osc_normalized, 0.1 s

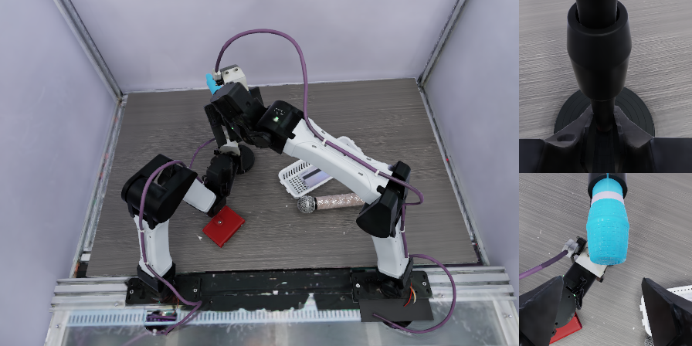R 331 84 296, 76 32 -56, 40 -92 1, 75. L 417 112 54, 96 -17 -20, -18 -98 0, 16. Camera -196 -2 953, 51 4 -86, -1 -100 -5

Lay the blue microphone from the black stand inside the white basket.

[0.046, 0.033, 0.003, 0.000, 0.002, 0.006, -0.65, 0.000, 0.000, 0.000, 0.000, 0.000, 0.000, 1.00]
